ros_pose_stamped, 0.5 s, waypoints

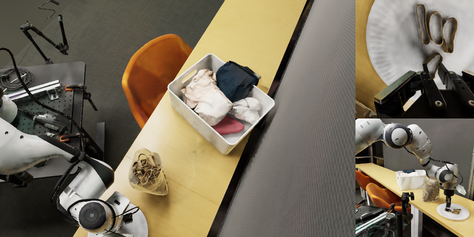R 522 -475 20, -2 2 -100, -99 -14 1, 24. Camera 743 -562 1059, 3 45 -89, 100 -7 0
pose: {position: {x: 0.5216, y: -0.4754, z: 0.0203}, orientation: {x: -0.755, y: 0.655, z: 0.012, w: 0.001}}
gripper: {position: 0.0245}

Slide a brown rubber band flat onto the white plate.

pose: {position: {x: 0.5201, y: -0.4699, z: 0.0225}, orientation: {x: -0.754, y: 0.657, z: 0.001, w: 0.002}}
gripper: {position: 0.0000}
